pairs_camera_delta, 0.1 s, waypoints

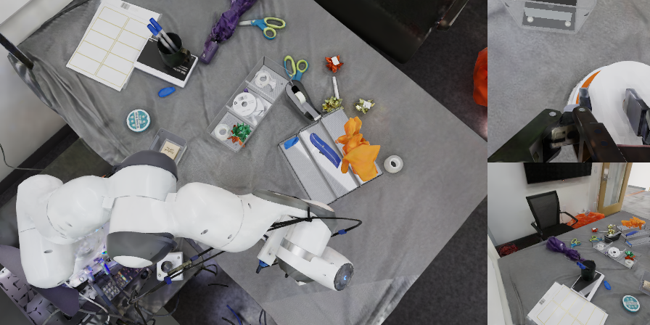R 76 204 1246, -45 -17 88, 54 -83 12, 36. Camera 1351, 0 -23 -97

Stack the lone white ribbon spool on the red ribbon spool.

position x=-2 y=+6 z=+14 rotation rx=-0.2 ry=-0.1 rz=+0.5 grip=-36
